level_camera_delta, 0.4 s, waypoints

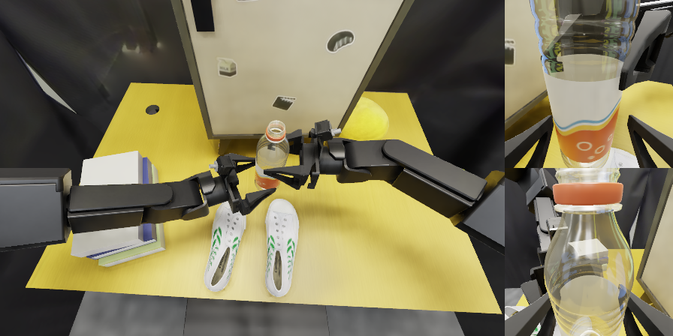R 39 388 244, -99 8 8, 8 0 100, 59. L 28 445 234, 93 8 37, 37 -1 -93, 77. Base. Camera 651, 1 87 50, 100 -1 0

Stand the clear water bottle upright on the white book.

R500500500500500500497 L520501508500500499494 B500500500
